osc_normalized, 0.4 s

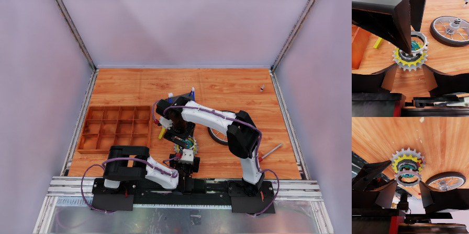R 194 -21 92, -3 -1 -100, 90 -43 -2, 69. L 139 -13 39, 96 -10 -25, -11 -99 -1, 79. Camera -181 8 936, 51 3 -86, 2 -100 -2

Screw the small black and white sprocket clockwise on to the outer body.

[0.000, 0.000, 0.000, 0.000, 0.000, 0.000, 0.36, 0.001, -0.002, -0.002, 0.006, 0.000, 0.000, -0.79]
